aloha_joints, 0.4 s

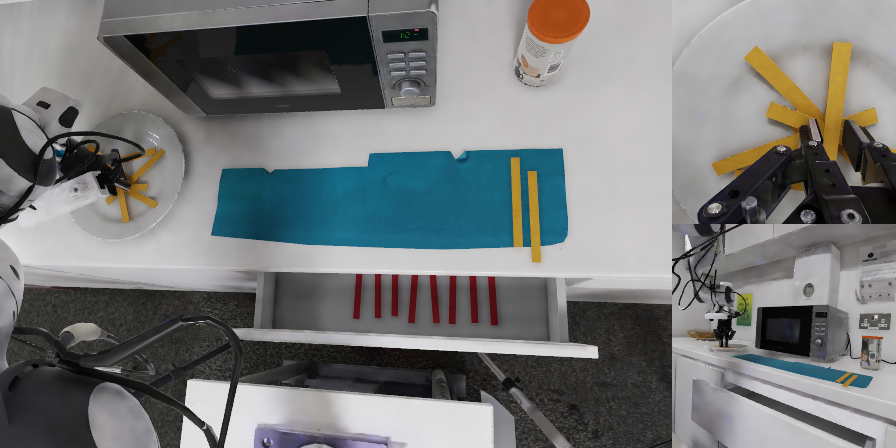R joints 10 18 26 -109 -9 125 18, 503 350 29, -2 -1 -100, -38 93 0, 24. Camera 293 -198 714, 20 21 -96, 5 -98 -20
[0.176, 0.316, 0.461, -1.907, -0.149, 2.181, 0.315, 0.28]

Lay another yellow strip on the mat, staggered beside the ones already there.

[0.179, 0.316, 0.459, -1.905, -0.154, 2.181, 0.315, 0.00]
